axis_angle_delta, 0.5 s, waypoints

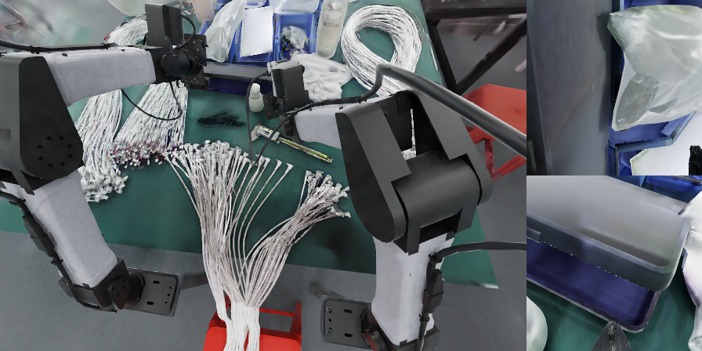R 537 -11 37, 78 28 -56, 35 -94 1, 0. L 602 205 88, 78 -6 -63, 62 -3 78, 80. Camera 86 -56 522, 38 10 -92, 12 -99 -6

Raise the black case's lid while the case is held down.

right position: 0.0 0.0 0.0; rotation: 0.43 -0.90 -0.02 0.1
left position: -0.2 0.0 -0.9; rotation: 0.03 1.00 0.00 0.9
